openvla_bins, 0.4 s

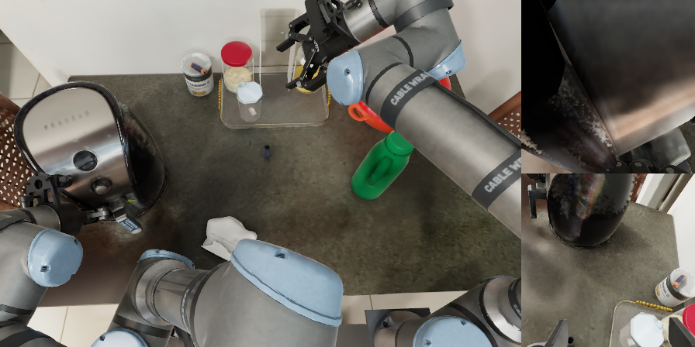R 49 -228 676, -70 26 66, -20 -96 17, 87. L -369 94 754, 24 -2 97, 95 -18 -24, 0. Camera 858, 1 -43 -90

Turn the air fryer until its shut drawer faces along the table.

128 128 128 128 128 128 254 145 122 133 128 119 110 0
